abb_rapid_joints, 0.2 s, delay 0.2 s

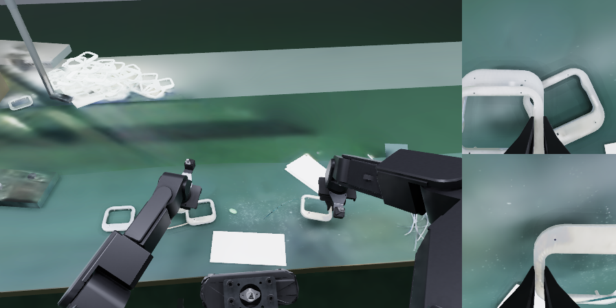R joints -79 34 115 -59 57 33 -53, 541 -312 47, -1 2 -100, 26 97 2, 8. L joints 43 -12 -40 64 34 11 -72, 587 117 52, 36 -12 -92, -31 -95 0, 9. Camera -46 25 858, 72 -5 -69, -7 -100 -1
T_ROB_R: MoveAbsJ [-79.3,33.6,114.9,-59.0,57.1,32.9,-52.7], vmax, fine, tool0;
T_ROB_R: g_MoveTo 8.4;
T_ROB_L: MoveAbsJ [43.4,-12.4,-40.3,64.4,34.0,10.5,-72.0], vmax, fine, tool0;
T_ROB_L: g_MoveTo 9.0;

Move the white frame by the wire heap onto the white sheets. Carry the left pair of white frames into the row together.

T_ROB_R: MoveAbsJ [-75.1,23.8,116.1,-40.3,65.7,13.4,-58.3], vmax, fine, tool0;
T_ROB_R: g_MoveTo 0.0;
T_ROB_L: MoveAbsJ [42.5,-12.8,-36.2,59.8,31.8,22.8,-73.5], vmax, fine, tool0;
T_ROB_L: g_MoveTo 0.0;
